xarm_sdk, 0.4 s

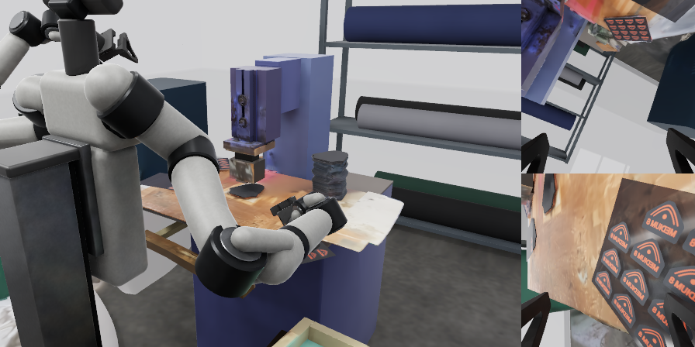R 330 -239 48, 53 67 -53, -4 -60 -80, 88. L 275 254 422, 79 1 -61, -33 85 -41, 89. Camera -492 -701 534, 79 52 -34, 55 -83 0
right.set_servo_cartesian([329.7, -238.6, 47.9, -123.5, -16.6, -27.5])
right.set_gripper_position(834)
left.set_servo_cartesian([274.6, 253.7, 422.2, -146.1, 42.7, -134.2])
left.set_gripper_position(839)

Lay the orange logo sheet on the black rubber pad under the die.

right.set_servo_cartesian([297.9, -258.3, 56.6, -117.8, -13.4, -36.6])
right.set_gripper_position(690)
